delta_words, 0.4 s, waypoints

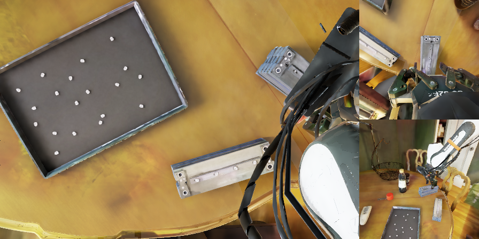R 318 606 -19, 2 100 0, 57 -1 82, 76. Camera 681, 15 98 -9, 99 -15 0

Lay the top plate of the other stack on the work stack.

R left 2 down 6 away 4 cw 1 tipleft 1 close 1
